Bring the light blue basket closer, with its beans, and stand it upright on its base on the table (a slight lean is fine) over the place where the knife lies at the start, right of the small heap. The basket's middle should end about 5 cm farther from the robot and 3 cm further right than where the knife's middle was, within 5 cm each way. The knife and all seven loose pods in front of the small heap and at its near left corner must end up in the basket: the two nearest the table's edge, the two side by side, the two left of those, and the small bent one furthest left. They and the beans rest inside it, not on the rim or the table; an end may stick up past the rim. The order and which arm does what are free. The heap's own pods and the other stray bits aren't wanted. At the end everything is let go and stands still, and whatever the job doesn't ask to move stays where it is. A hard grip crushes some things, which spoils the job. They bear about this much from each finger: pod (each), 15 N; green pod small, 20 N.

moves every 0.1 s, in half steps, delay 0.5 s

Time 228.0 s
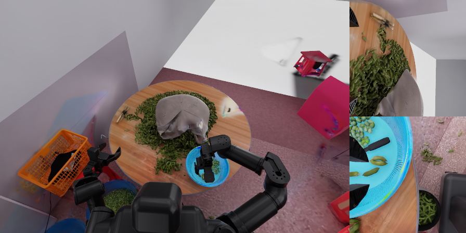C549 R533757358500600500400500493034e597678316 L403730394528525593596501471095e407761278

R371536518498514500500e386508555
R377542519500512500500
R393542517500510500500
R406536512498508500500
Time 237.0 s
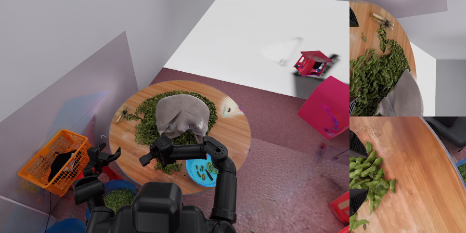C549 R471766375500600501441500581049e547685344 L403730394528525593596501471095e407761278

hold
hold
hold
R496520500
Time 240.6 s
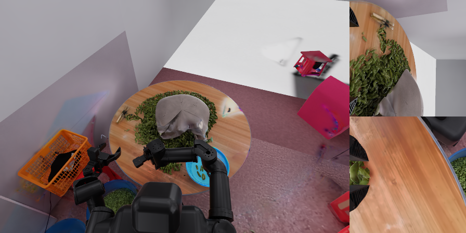C549 R463773375500600500443500582037e538692345 L403730394528525593596501471095e407761278

R601452516502480500500
R619446521502474500500
R625446520500470500500
R631456524502470500500
R635466524502468500500
R639480522500466498500
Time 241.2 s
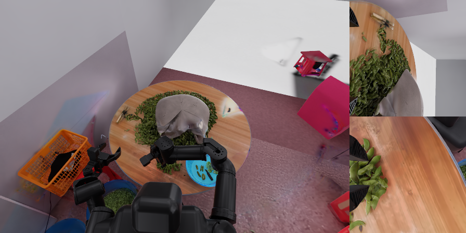C549 R473769376500600500438500579037e549689344 L403730394528525593596501471095e407761278

R641488528502468500500
R641504526502468500500
R639516526500470500500
R599564518500474498500
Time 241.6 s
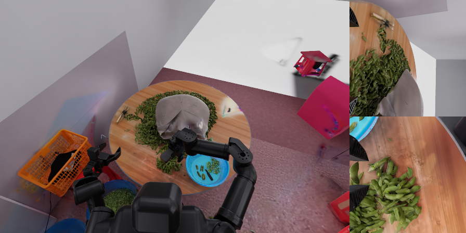C549 R502758380499600500421500561037e574681336 L403730394528525593596501471095e407761278

R563608513500476498500
R526616497496480500500
R510600500498486500500
R502570498500490498500
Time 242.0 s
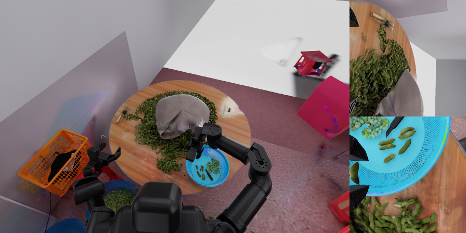C549 R530756385499600500407499537037e588681327 L403730394528525593596501471095e407761278

R502550496
R502524500
R502508500
hold
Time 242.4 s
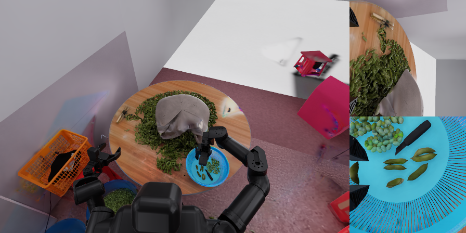C549 R541775387499600501402499521037e587688327 L403730394528525593596501471095e407761278

hold
R500498502500498500514
R500494502500498500514
R500472502500500500511
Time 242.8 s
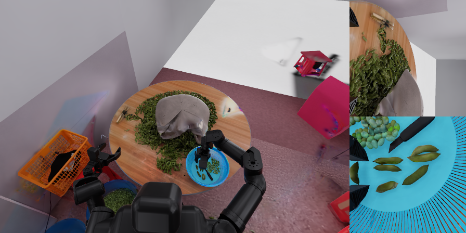C549 R541784386500600500402500518037e585692329 L403730394528525593596501471095e407761278

R500450500500500500505
R500420502
R502402500
R514386489
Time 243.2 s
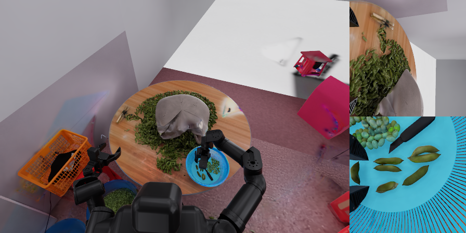C549 R541784387500600500402500518042e585691329 L403730394528525593596501471095e407761278

R525380477
R531394471502500502540
R531414469502500502540
R525442473500498500531
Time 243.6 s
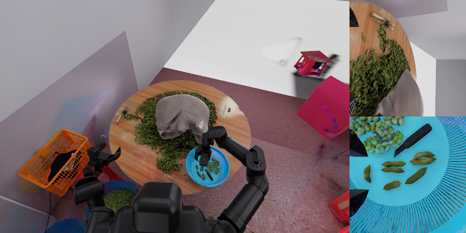C549 R542772386500600500402500518050e588686327 L403730394528525593596501471095e407761278

R517458481500498500513
R508478492
R502494498
hold
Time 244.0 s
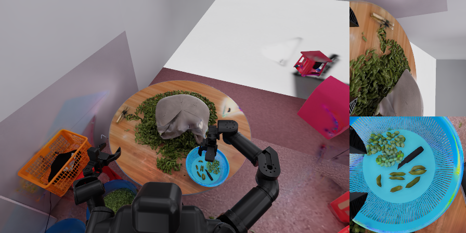C549 R547750381500600500402500519068e594678320 L403730394528525593596501471095e407761278

hold
hold
hold
hold
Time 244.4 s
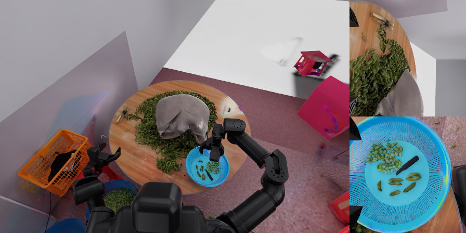C549 R550742378500600500402500519091e597676316 L403730394528525593596501471095e407761278

hold
hold
hold
hold
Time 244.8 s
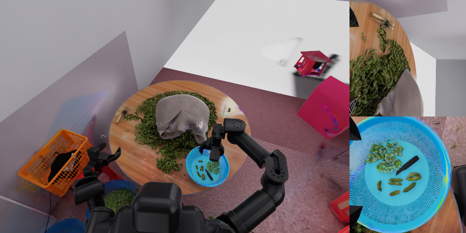C549 R550742378500600500402500518091e597676316 L403730394528525593596501471095e407761278

hold
hold
hold
